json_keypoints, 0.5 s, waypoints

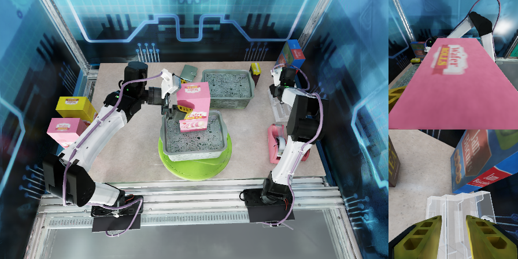R 507 -468 82, 65 -37 -67, -3 -89 46, 36. L 273 9 334, 4 -97 -25, -100 -4 -2, 91. Camera -173 33 931, 48 -5 -87, -7 -100 2
{"right": {"points": [429.1, -423.7, 162.4, 507.6, -443.0, 69.4, 505.9, -492.5, 94.9]}, "left": {"points": [267.8, 125.5, 364.1, 217.7, 7.2, 333.0, 328.4, 11.6, 335.5]}}

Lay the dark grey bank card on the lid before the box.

{"right": {"points": [423.0, -420.2, 150.6, 499.6, -434.9, 55.1, 499.5, -486.3, 80.0]}, "left": {"points": [267.4, 125.6, 360.5, 215.7, 8.1, 328.4, 327.3, 11.2, 331.1]}}
